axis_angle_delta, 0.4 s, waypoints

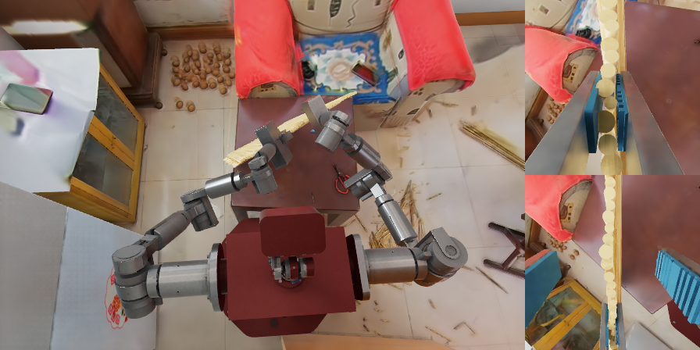R 506 -136 441, 47 12 -87, -76 -44 -47, 73. L 485 -49 387, 62 -34 -71, -77 -44 -46, 9. Camera -20 50 1416, 33 -1 -95, -6 -100 -1

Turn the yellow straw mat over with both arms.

right position: 0.3 0.0 -0.6; rotation: 0.42 0.48 -0.77 0.8; gripper: 5.7
left position: 0.1 0.0 0.0; rotation: -0.39 -0.28 0.88 0.2; gripper: 0.0
